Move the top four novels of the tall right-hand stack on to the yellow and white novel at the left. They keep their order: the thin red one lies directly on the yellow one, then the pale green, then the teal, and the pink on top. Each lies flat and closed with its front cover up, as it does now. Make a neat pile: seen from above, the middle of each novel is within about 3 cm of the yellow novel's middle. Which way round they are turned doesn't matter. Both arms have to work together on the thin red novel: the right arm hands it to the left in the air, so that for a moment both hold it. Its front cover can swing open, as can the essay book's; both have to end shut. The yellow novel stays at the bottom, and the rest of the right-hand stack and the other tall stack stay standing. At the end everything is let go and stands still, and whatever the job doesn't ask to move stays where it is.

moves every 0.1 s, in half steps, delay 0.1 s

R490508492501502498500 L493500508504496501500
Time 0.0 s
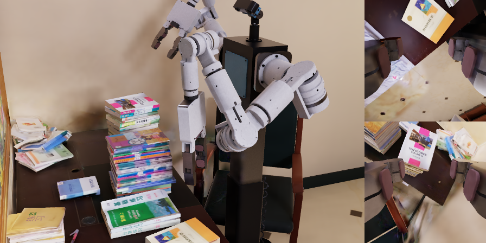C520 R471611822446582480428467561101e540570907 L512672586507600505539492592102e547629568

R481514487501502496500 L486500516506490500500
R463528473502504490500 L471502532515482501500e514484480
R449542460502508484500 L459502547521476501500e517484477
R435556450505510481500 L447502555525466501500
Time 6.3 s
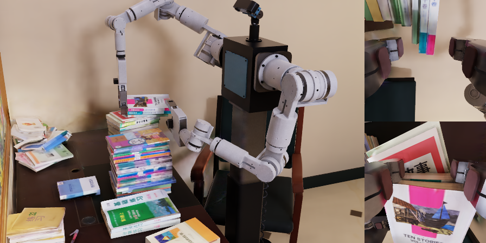C520 R419682792499600499481501598101e475545846 L481682779473498596500400498102e583692636

R478496473500484500500 L482500566
R474500454500476500500 L481496568
R473500447501472498500 L483496564e461480524
R472500445501470498500 L485498558e460478517
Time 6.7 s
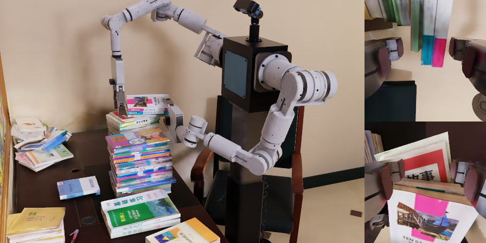C520 R415681787499600499471500596101e472546842 L477683791473499596500400499102e577689643

R472502445500472500500 L490502539
R472502445500472500500 L493498525
R479504458502478501500 L496498511500500500460
R486508469502486501500 L499498502500500500460e488498485
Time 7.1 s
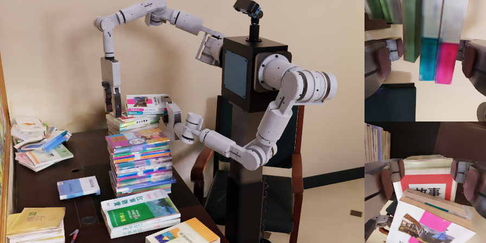C520 R408681774500600500449500586101e466551830 L475682801473499596501400499086e571686646

R493516485500492500500 L500500500500500500460e488498481
R499524497 L500504500497500501460
R502516501 L500502500498500499464
R502504501 L500500500501500498473
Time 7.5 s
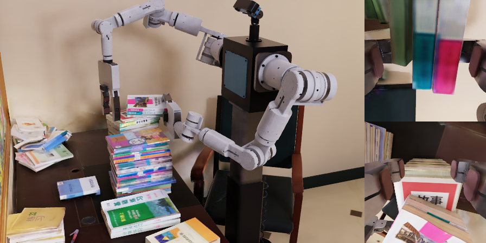C520 R406684771499600500444500583101e464553826 L475681802473499596501400499038e569685645

L500500500500498500473
L500502500500500500473
hold
hold
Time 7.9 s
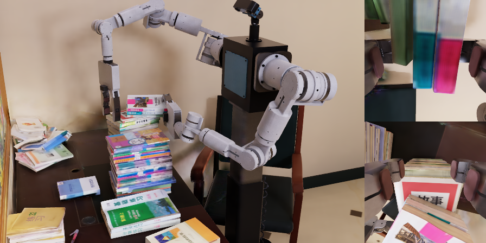C520 R407684771500600500444500583101e464553826 L475681801473498596502400499039e569685645

hold
hold
R500502500
R500504500
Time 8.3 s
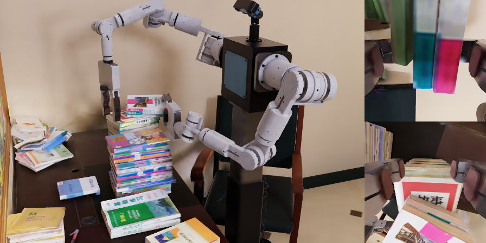C520 R407685771499600500444500583101e464553826 L475681801473498596501400499039e569685645

R500504500
R500504500
R500504500
R500504500
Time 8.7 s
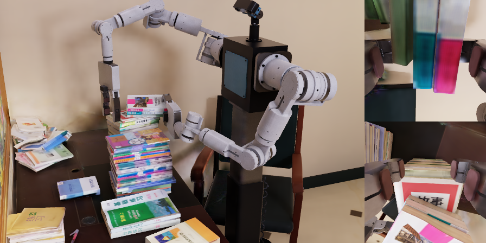C520 R407685771499600500444500583101e464554826 L475681801473498596501400499039e569685645

R500506500
R500506500
R500504500
R500504500
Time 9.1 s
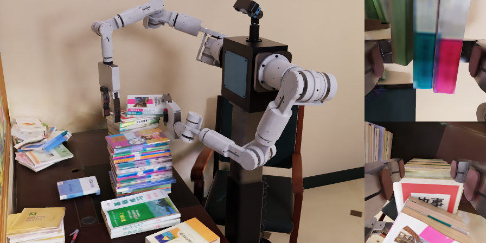C520 R407686771499600500444500583101e464554826 L475681801473498596501400499039e569685645

R500504500
R500500500
hold
hold
R500498500
R500496500
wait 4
L501484498
L500470496
